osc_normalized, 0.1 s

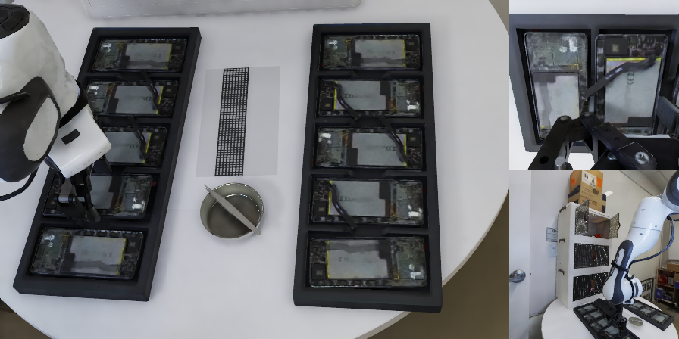R 483 148 40, -2 -1 -100, 100 -2 -2, 71. Camera 0 -207 864, 53 14 -83, 8 -99 -12

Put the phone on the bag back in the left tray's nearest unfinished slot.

[0.000, 0.000, 0.000, 0.006, 0.002, 0.002, -0.09]
